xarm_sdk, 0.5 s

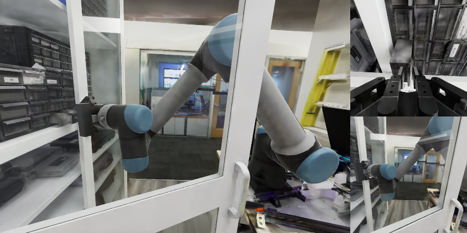R 746 86 53, 90 -42 -9, 8 -4 100, 16. Camera 383 581 166, 3 -98 -20, -100 -5 5
arm.set_servo_cartesian([746.0, 85.7, 52.5, 95.2, 0.0, 64.9])
arm.set_gripper_position(159)

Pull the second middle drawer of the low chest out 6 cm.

arm.set_servo_cartesian([730.3, 84.0, 71.4, 95.2, 0.0, 65.0])
